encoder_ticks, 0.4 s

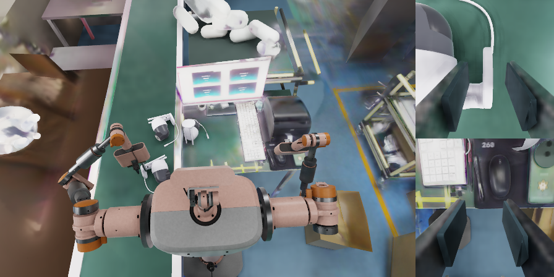R joints 120 -71 -80 -121 23 135 2, 370 -418 194, 29 1 -96, 0 -100 -1, 32. L joints -125 -55 136 -125 -74 114 94, 319 330 199, -27 -13 -95, -25 97 -6, 32. Camera -160 -15 1309, 50 0 -87, -5 -100 -3
3411,1235,1143,672,2305,3589,2072,32,627,1422,3593,628,1205,3349,3118,32

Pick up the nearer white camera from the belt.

3412,1248,1132,674,2325,3585,2093,32,631,1434,3615,626,1216,3325,3119,31
